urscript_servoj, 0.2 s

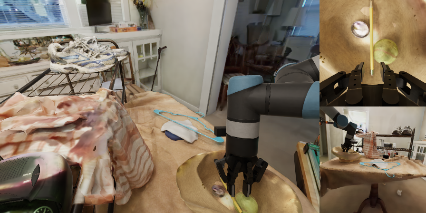R joints -181 -93 132 -115 -70 55, 329 211 107, -21 34 -91, -85 -52 0, 31. Camera 381 525 523, 45 -72 -52, -85 -52 -2
servoj([-3.1631, -1.6288, 2.3022, -2.0067, -1.2240, 0.9631])
rq_move(163)

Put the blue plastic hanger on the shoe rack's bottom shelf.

servoj([-3.2818, -1.7644, 2.2752, -1.8613, -1.1417, 1.1279])
